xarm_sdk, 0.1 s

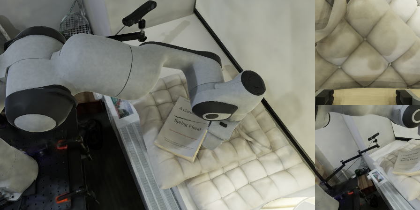R 690 -46 159, -12 11 -99, -65 -76 -1, 74. Camera 419 -383 938, 12 51 -85, 97 -23 0
arm.set_servo_cartesian([690.4, -46.0, 159.4, -179.6, 9.8, -40.1])
arm.set_gripper_position(810)

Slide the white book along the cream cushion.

arm.set_servo_cartesian([692.7, -38.6, 127.2, -180.4, 10.3, -39.4])
arm.set_gripper_position(850)
